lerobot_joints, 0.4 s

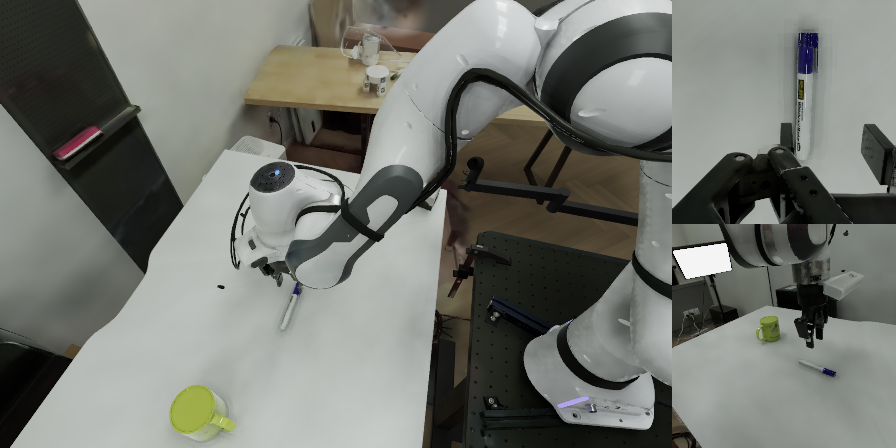R joints -20 30 16 -121 -15 151 -83, 579 -31 116, 2 -1 -100, -100 -2 -2, 45. Camera 373 317 830, 17 -60 -78, -96 -27 0
{"j1.pos": -19.7, "j2.pos": 29.6, "j3.pos": 16.1, "j4.pos": -121.1, "j5.pos": -15.3, "j6.pos": 151.0, "j7.pos": -83.2, "grip.pos": 53}

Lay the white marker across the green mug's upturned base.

{"j1.pos": -19.5, "j2.pos": 31.6, "j3.pos": 16.3, "j4.pos": -118.5, "j5.pos": -14.7, "j6.pos": 149.2, "j7.pos": -82.6, "grip.pos": 53}
